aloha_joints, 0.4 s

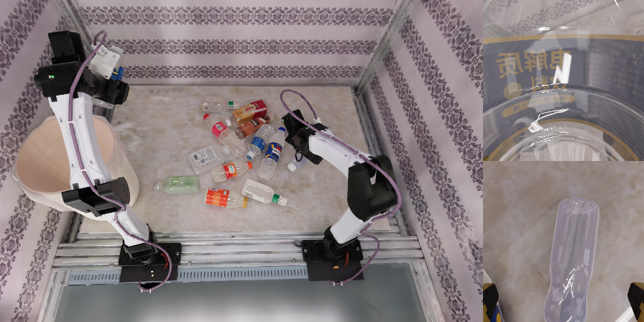R joints 22 94 65 -42 30 61, 356 -251 103, 43 -36 -83, -68 -73 -4, 93. L joints 13 99 132 -82 9 31, 385 368 384, 67 2 -74, -26 -93 -26, 56. Camera -181 25 950, 49 -3 -87, -3 -100 2
[0.226, 1.722, 2.312, -1.435, 0.156, 0.548, 0.60, 0.382, 1.643, 1.134, -0.740, 0.516, 1.057, 1.00]

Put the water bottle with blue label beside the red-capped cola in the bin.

[0.406, 1.468, 2.038, -1.333, 0.170, 0.489, 0.39, 0.399, 1.707, 1.254, -0.936, 0.485, 1.195, 0.88]
